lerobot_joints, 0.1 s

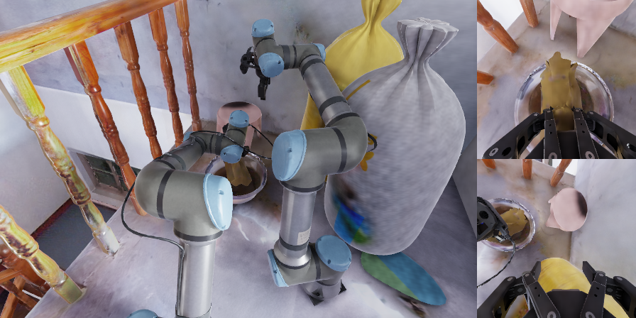R joints 78 -79 66 -96 -101 -65, 644 -361 466, 30 -24 -92, 72 -58 39, 86. L joints -123 -120 -81 -52 98 -23, 579 -183 179, 34 -5 -94, -15 -99 0, 31. Camera -278 136 997, 69 -28 -67, -37 -93 0
{"right_j1.pos": 77.6, "right_j2.pos": -79.5, "right_j3.pos": 66.4, "right_j4.pos": -96.0, "right_j5.pos": -100.8, "right_j6.pos": -65.3, "right_grip.pos": 98, "left_j1.pos": -122.8, "left_j2.pos": -119.6, "left_j3.pos": -81.0, "left_j4.pos": -52.4, "left_j5.pos": 98.4, "left_j6.pos": -23.1, "left_grip.pos": 35}

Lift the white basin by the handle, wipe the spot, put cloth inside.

{"right_j1.pos": 77.6, "right_j2.pos": -79.5, "right_j3.pos": 66.4, "right_j4.pos": -96.0, "right_j5.pos": -100.8, "right_j6.pos": -65.3, "right_grip.pos": 98, "left_j1.pos": -122.9, "left_j2.pos": -120.3, "left_j3.pos": -82.3, "left_j4.pos": -50.5, "left_j5.pos": 98.4, "left_j6.pos": -23.2, "left_grip.pos": 0}
